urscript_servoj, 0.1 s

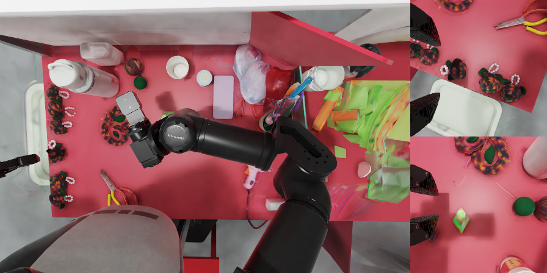R joints -43 -34 78 -115 -125 39 -79, 241 -23 78, 7 10 -99, 44 -89 -6, 32. L joints -38 113 -79 -137 -44 -25 -41, 147 375 146, -3 -5 -100, -33 94 -4, 78. Camera 296 -203 848, -10 4 -99, -1 -100 -4
servoj([-0.7531, -0.6002, 1.3686, -2.0108, -2.1732, 0.6871, -1.3810]) # right
rq_move(168) # right
servoj([-0.6633, 1.9674, -1.3716, -2.3974, -0.7705, -0.4436, -0.7136]) # left
rq_move(40) # left

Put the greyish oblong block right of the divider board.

servoj([-0.7355, -0.6681, 1.3926, -2.0761, -2.2042, 0.5140, -1.4138]) # right
rq_move(165) # right
